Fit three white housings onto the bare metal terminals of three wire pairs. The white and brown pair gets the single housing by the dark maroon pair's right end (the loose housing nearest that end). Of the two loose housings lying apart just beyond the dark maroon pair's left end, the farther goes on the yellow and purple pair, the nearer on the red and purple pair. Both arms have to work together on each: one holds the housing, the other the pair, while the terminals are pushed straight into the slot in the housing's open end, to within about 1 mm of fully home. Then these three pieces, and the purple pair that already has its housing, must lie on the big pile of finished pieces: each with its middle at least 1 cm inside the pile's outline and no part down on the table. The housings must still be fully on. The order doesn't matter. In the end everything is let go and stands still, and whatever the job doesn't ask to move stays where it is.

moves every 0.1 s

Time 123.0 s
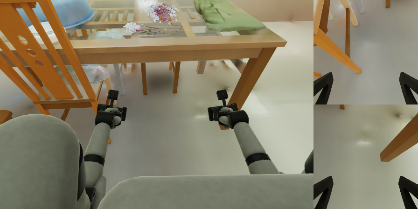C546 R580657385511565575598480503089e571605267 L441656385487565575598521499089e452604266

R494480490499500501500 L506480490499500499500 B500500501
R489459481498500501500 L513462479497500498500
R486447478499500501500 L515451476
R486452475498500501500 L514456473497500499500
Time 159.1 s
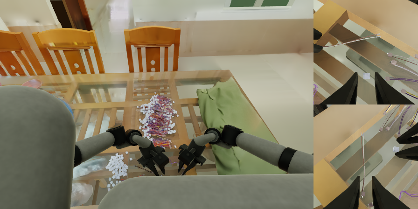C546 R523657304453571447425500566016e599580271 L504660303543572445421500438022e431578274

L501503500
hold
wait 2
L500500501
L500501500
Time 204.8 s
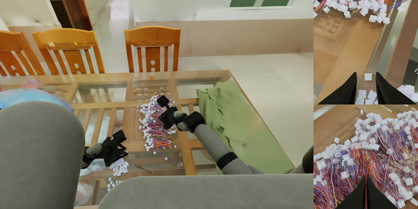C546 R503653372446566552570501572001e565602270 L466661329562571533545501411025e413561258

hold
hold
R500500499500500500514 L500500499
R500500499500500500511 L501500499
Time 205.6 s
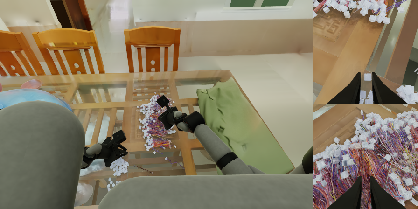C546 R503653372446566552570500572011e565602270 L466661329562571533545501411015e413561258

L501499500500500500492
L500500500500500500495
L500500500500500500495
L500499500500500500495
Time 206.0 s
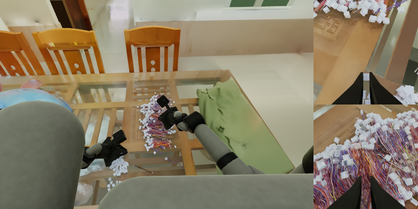C546 R503653372446566552570500572011e565602269 L466661329562571533545501411008e413561258

R503486494 L501499500500500500504
R507473487500498500500
R506475489
R502488477498491499500
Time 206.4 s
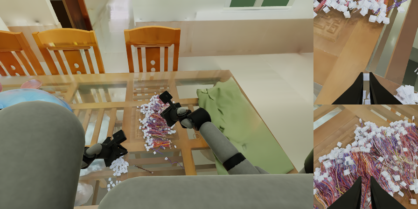C546 R505645369445565552568499573011e570601267 L466661329562571533545501411008e413561258

R498494464497484499500
R500496473498488499500
R500499473498488499500
R495497465498483499500
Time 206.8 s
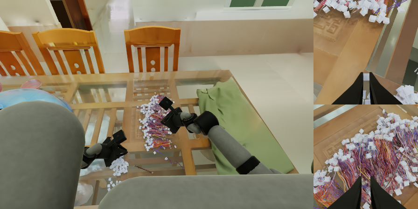C546 R505644357438568540554500584011e579599264 L466661329562571533545501411008e413561258

R495497459498480499500 L500493500
R498498461499481498500 L499487500
R498498476499488499500 L499489500
R496499475499488499500 L492486504500500501500
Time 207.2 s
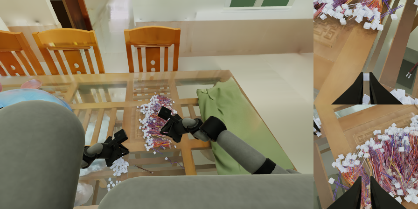C546 R504644344432569525535500594011e588595263 L468658328563570532545500411008e412559258

R494500468500484499500 L495481504500502500500
R496500474500488499500 L497484504
R497503475499489498500 L497490505501504501500
R492501469500484499500 L499492504500507500500
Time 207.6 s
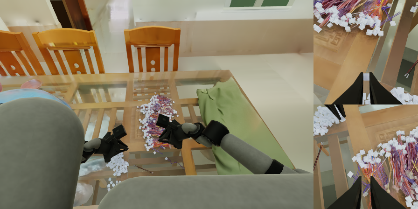C546 R501645334430570512517500599011e592592262 L468653329565570529541500409008e411556258

R493500474500487500500 L498494504500506500500
R495503476500489499500 L497493509501505501500
R491504469500485499500 L499492510502506500500
R491503471499487500500 L501492509502505500500
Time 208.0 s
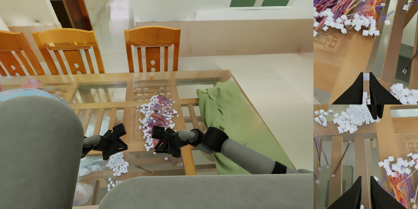C546 R498646324429570501501500600011e595590263 L467652330566571523534499406008e411555259

R493505474500488499500 L501493508501506500500
R491507471501486499500 L501493508501507500500
R490507471499487500500 L500493510502506500500
R492509472499488499500 L500493510502506500500
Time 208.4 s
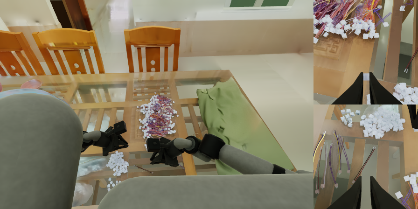C546 R494649312430570488482499598011e595589263 L468651332568571517525499403008e412556261

R491508471500487499500 L501493508501506500500
R490506472499487500500 L501493508501505499500
R490507482499492500500 L500494507502503499500
R490509490500495500500 L499496505
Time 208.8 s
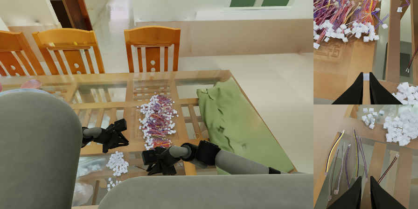C546 R490653303433571478469500595011e593589263 L468650333569571514520499402008e412557262

R490508490500496500500 L499497503
R491506490 L499497503
R493504492 L499497503
R494504493499498500500 L499497503
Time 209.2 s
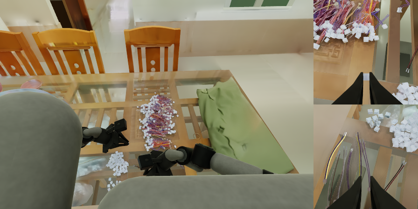C546 R488656301434571477466499594011e591591264 L468649334569571514520500402008e412557262

R495505493 L499497503
R495504493 L499498502
R494504492499498500500
R495503493
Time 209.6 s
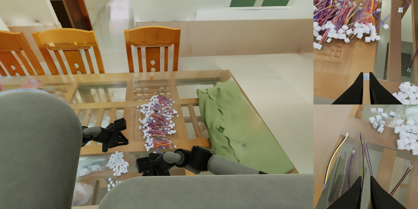C546 R486658299434571476465500594011e590592263 L468649334569571514520500402008e412557262

R496500495
R499499496
R499500497
R499499497
R499499497
R500499497
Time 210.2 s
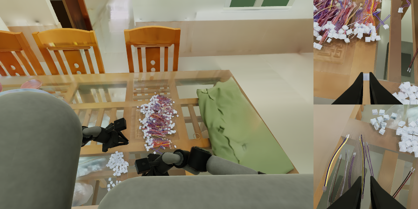C546 R485658299434571475464500593011e589592264 L468649334569571514520500402008e412557262

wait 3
R497502498
R495504496
R494504497
R495504499
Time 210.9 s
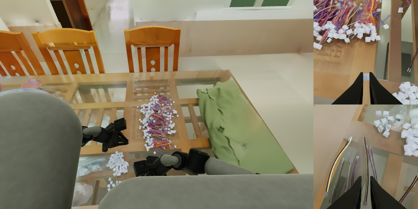C546 R484659297434571474464501593011e588593263 L468649334569571514520500402008e412557262

R495505500501500500500
R497505500
R498505500
R499503502
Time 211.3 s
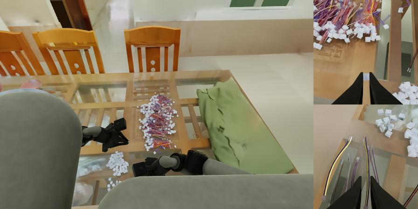C546 R483661296435571473463500593011e587594263 L468649334569571514520500402008e412557262

R499502503
R500502502
R501502502
R501502502
R501502502
R501502501
R501502501
R501501501
R501501502
R501501502500500500495
R501501501500500500495
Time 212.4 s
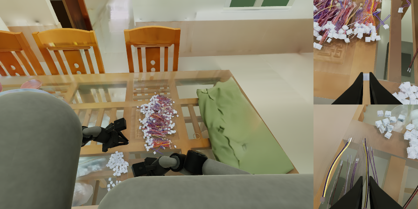C546 R483661296434570473462500593006e586594263 L468649334569571514520500402008e412557262

R501501501500501500495
R501499501500501500496
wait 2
R501498500
R501483501500500500504
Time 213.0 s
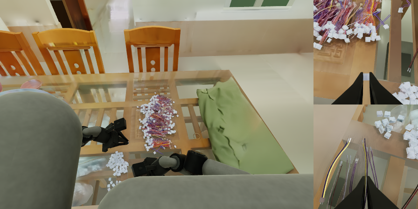C546 R483661296434571474463500593002e587594263 L468649334569571514520500402008e412557262

R502469500
R499471500
R504478513500501501500
R510482523499503500500
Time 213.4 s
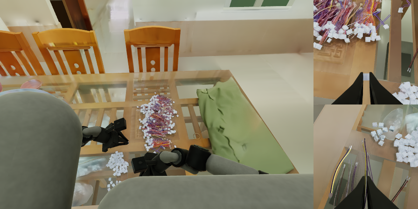C546 R484652299433570475465500594002e590592264 L468649334569571514520500402008e412557262

R510483524
R509487529501503500500
R510494530500504500500
R511496531499504500500
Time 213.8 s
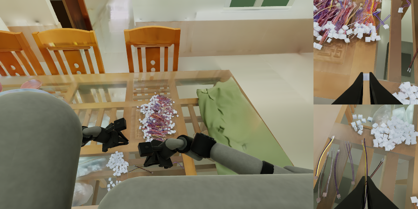C546 R489649311433571480471500596002e591590267 L468649334569571514520500402008e412557262

R511497532499504500500
R508494534500503502500
R508494533500503502500
R508494532500503501500 L504500500
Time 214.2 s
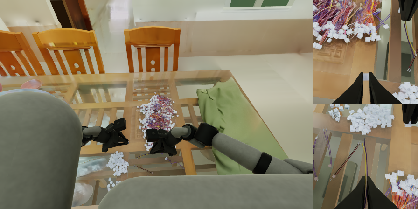C546 R494650324432571484478500597002e590590270 L468649334569571514520500402008e413557262

R507494529500503501500 L507500501
R505494525501503501500 L509500501
R503494520 L508500501
R500494511 L505500500
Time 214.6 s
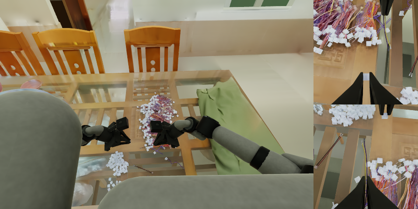C546 R497650333432572488482500598002e588589272 L470649335570570514519501402008e413558262

R496494511500500502500 L504500499
R493494511500501502500 L504501499
R492494511 L504501499
R493493510500501501500 L504501499
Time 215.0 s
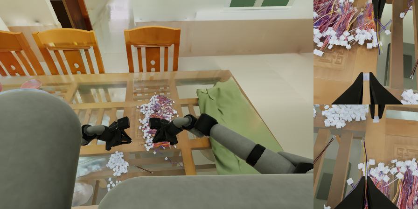C546 R495650336430571489484500599002e586590274 L471648336570570514519501402008e413558263

R495494510 L504501498
R495494509 L504501498
R496495510 L504501498
R496494509500500501500 L503501498
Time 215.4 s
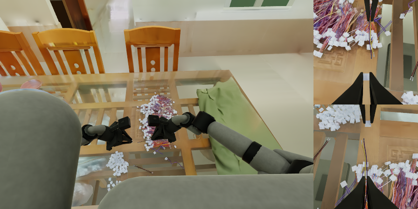C546 R494649339430571489485500599002e584590276 L472648336570570514519501402008e413558263

R497495506 L503501499
R497495503 L502501498
R498496502 L502501498
R499496502 L501501498
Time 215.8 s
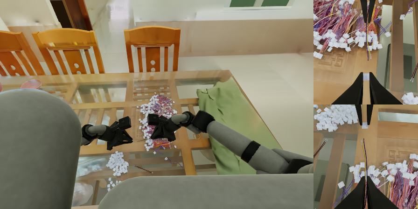C546 R494649339430571490486500599002e583590276 L472648336570570514519501402008e413558263

R499496502 L501501498
R499496502
R499496501
R499497501
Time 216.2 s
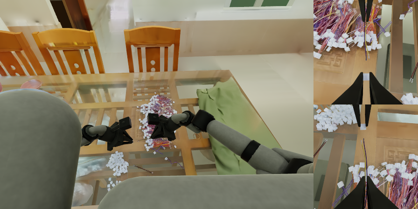C546 R494649340430571489485500599002e583590276 L473649335569571514519501402008e413558263

R499498500
R499498500
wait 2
L503499499
L505499499
L504499499
L505499501
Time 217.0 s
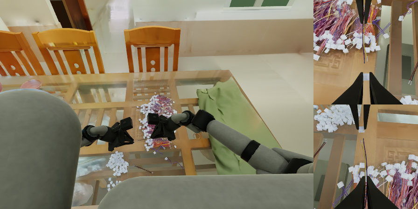C546 R494649340430570489485500599002e583590276 L474649335569571514520500402008e413558263

L507499502
L508498502
L505498501
L502499501
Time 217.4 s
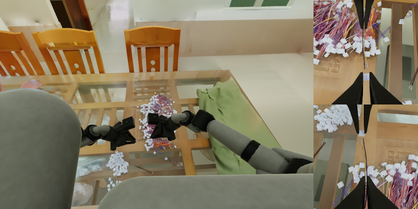C546 R494649340430570489485500599002e583590276 L476648335569571514520500402008e414559263

hold
hold
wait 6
L502499500
L503499500
